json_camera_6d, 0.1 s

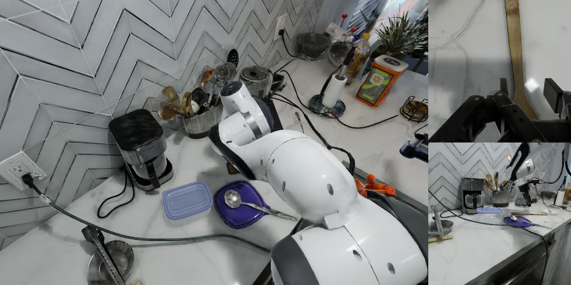R 183 35 898, 40 54 74, 10 77 -62, 46. Camera 782, 0 -66 -75
{"arm": {"position": [0.183, 0.035, 0.898], "rotation": [0.911, -0.323, -0.256, 0.099, 0.774, -0.625], "gripper": 0.046}}

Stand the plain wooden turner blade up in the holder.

{"arm": {"position": [0.188, 0.056, 0.928], "rotation": [0.860, -0.428, -0.277, 0.170, 0.753, -0.635], "gripper": 0.046}}
